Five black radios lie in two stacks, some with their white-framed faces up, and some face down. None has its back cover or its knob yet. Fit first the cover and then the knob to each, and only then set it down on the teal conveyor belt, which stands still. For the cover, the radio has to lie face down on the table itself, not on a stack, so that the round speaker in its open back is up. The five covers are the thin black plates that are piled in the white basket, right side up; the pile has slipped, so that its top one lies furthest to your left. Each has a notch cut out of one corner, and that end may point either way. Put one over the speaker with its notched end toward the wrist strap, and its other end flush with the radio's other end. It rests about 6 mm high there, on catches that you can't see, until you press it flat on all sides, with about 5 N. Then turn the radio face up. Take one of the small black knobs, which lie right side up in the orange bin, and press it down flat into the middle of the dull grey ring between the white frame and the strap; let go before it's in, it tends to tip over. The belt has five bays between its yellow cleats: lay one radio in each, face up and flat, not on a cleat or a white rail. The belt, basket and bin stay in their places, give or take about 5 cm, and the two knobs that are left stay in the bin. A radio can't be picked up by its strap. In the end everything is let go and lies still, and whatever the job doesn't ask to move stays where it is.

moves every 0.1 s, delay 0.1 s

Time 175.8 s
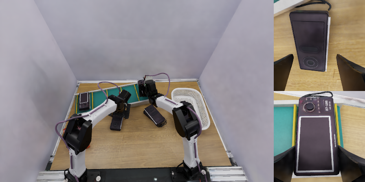C551 R514693411484543589598496520076 L466707355491596528598513486086

R499497500
R500497500
R500497500
R500497500
R500497500
R500498500
R500498500
R500498500
R500498500
R500508503504501501490
R499519505507501501490
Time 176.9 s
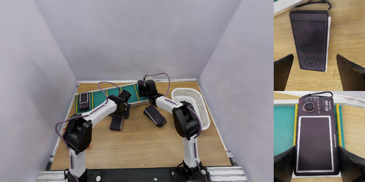C551 R513693411483543588598496521076 L466708354491596528598513486086

R499526504506501501490
R500532503504501500490
R501524503
R501511503
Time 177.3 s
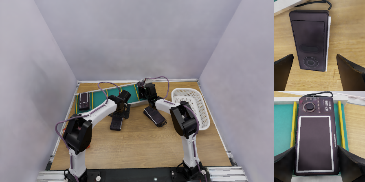C551 R513700411482540590598497521076 L466708354491596528598513486086

R500501503503501499490
R500498503503501499490
hold
R502502501
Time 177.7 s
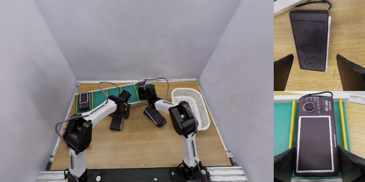C551 R513701411482539590598497521076 L466708354491596528598513486086

R502505501
R502508500
R502509499499501499514
R501510498498501499511
